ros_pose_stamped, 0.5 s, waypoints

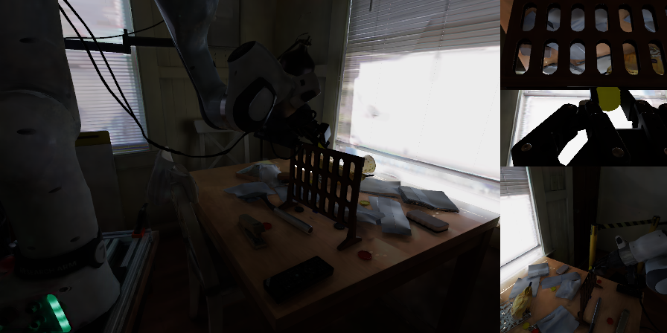R 570 233 262, 69 32 -65, -41 91 1, 31. Camera 260 -430 422, 15 94 -31, 99 -16 0
pose: {position: {x: 0.5705, y: 0.2331, z: 0.2624}, orientation: {x: -0.190, y: 0.888, z: 0.092, w: 0.409}}
gripper: {position: 0.0312}

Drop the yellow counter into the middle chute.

pose: {position: {x: 0.5695, y: 0.2312, z: 0.2601}, orientation: {x: -0.189, y: 0.890, z: 0.092, w: 0.406}}
gripper: {position: 0.0464}
